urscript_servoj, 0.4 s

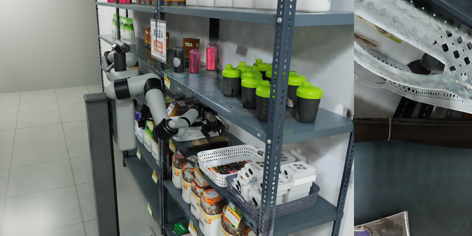R joints -9 55 -25 -135 -38 37 -72, 453 -156 89, 29 19 -94, 95 7 31, 71. L joints -40 89 -119 -141 -118 49 -40, 237 172 116, 78 -3 -63, -30 86 -41, 89. Camera -354 -1634 815, 35 87 -34, 93 -37 0
servoj([-0.1530, 0.9585, -0.4301, -2.3602, -0.6651, 0.6432, -1.2644]) # right
rq_move(55) # right
servoj([-0.7023, 1.5562, -2.0690, -2.4604, -2.0629, 0.8561, -0.7044]) # left
rq_move(2) # left

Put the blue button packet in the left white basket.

servoj([-0.1508, 1.0465, -0.3968, -2.3238, -0.5995, 0.5806, -1.2529]) # right
rq_move(53) # right
